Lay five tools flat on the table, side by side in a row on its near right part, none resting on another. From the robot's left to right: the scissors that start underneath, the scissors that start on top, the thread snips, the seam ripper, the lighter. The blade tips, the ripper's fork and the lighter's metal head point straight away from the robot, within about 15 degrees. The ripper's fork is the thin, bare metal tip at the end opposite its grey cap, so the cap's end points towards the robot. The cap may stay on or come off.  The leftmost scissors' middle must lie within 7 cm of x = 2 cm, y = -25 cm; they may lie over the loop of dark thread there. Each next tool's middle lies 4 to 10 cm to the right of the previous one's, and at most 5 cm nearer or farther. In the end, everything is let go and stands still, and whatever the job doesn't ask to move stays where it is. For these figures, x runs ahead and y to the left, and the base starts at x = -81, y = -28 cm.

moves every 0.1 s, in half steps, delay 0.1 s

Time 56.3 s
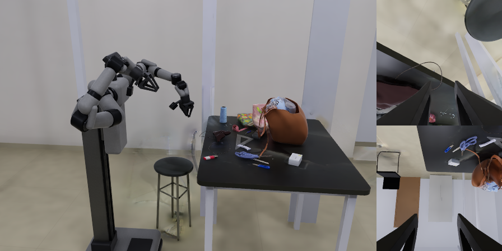C520 R468593632579561494506502600044e388618594 L502665749515599509449500586026e426597802

B519504500
B519504500
B519504501
B519504500
B519504500
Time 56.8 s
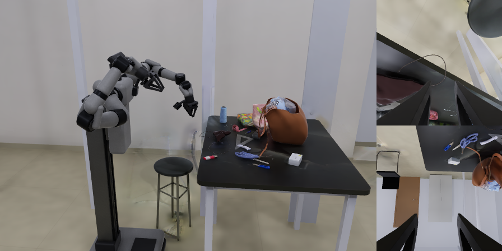C520 R473593633579561494506502600044e394618594 L507665750515599509449500586026e432597803

B519504500
B519504500
B519504500
B519504500
B519504500
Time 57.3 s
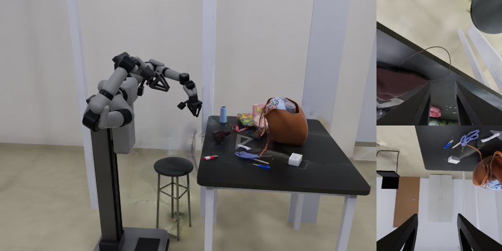C520 R480593633579561494506502600044e400618595 L514665750515599509449500586026e438597803

B519504500
B519504500
B519504500
B519504500
B519504500
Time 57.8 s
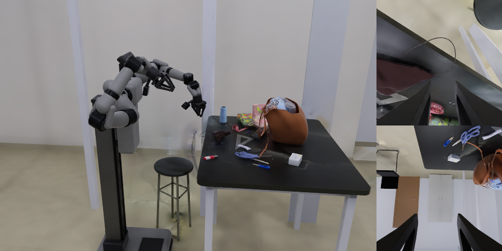C520 R486593634579561494506502600044e406618595 L520665751515599509449500586026e444597804

B519504500
B519504500
B519504500
B519503500
B519503500
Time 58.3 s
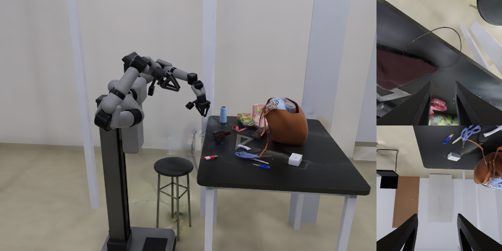C520 R492593634579561494506502600044e413618596 L526665751515599509449500586026e450597804

B519504500
B519504500
B519504500
B519504500
B519504500
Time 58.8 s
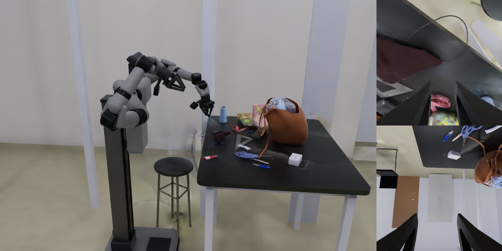C520 R499593635579561494506502600044e420618596 L533665752515599509449500586026e457597805

B519504500
B519504500
B519504500
B519504500
B519504500
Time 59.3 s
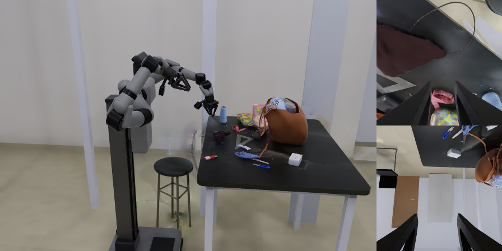C520 R505593635579561494506502600044e425618597 L539665752515599509449500586026e463597805

B519504500
B519504500
B519504500
B519504500
B519504500
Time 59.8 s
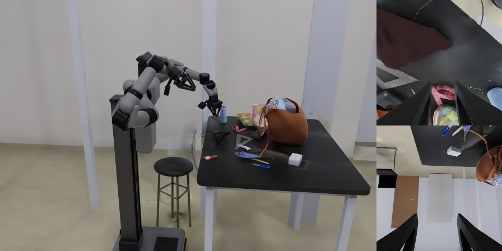C520 R511593636579561494506502600044e431618597 L545665753515599509449500586026e469597806

B519504500
B519504500
B519504500
B519504500
B519504500
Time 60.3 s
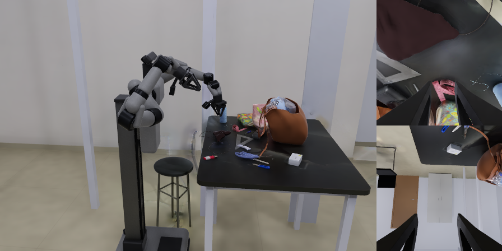C520 R517593636579561494506502600044e438618598 L551665753515599509449500586026e476597806

B519504500
B519504500
B519504500
B519504500
B519504500
